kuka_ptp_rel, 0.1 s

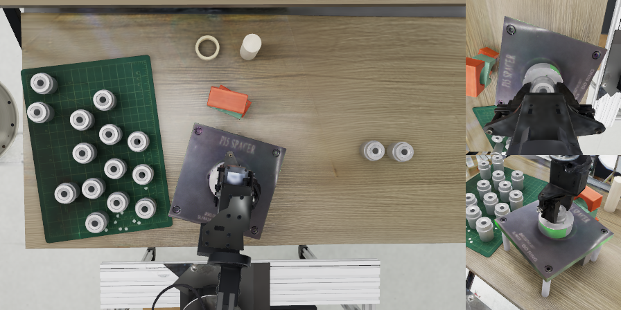R joints -8 -11 33 1 69 82, 233 -27 127, -1 -1 -100, -100 1 1, 30. Camera 311 2 866, -5 -5 -100, -1 -100 5

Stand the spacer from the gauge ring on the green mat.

PTP_REL {A1 0.06, A2 -0.62, A3 -1.05, A4 -0.11, A5 0.99, A6 0.14}
GRIP(0.0)
